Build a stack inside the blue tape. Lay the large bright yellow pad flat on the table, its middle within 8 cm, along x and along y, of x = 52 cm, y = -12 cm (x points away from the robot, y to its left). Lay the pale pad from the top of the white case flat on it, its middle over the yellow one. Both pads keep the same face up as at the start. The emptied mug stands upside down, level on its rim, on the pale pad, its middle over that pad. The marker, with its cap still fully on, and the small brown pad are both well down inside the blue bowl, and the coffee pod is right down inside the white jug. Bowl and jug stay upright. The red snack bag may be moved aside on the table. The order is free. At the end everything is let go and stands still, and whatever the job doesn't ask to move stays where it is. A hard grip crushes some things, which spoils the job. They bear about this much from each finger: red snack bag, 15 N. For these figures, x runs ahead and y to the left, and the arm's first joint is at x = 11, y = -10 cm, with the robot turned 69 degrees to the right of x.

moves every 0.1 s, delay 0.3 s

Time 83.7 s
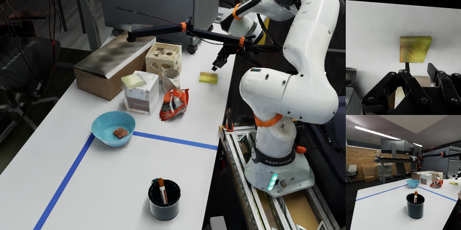C542 R548736593451586509481499402043e601611494

hold
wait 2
R499503499500500499540
R498506499500500499540
R497508500500500499540
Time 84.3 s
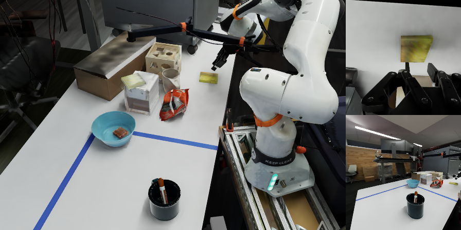C542 R548736594450586510480500402043e601611494

R496510501500501500532
R496511502500501500522
R495511503500501499513
R496508503
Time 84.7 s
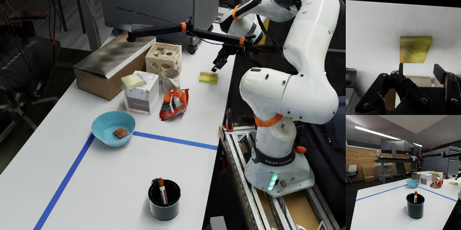C542 R548737593451586510480500402071e602612494

R495508504e498508505
R496509504e499509505
R496510505
R496510506
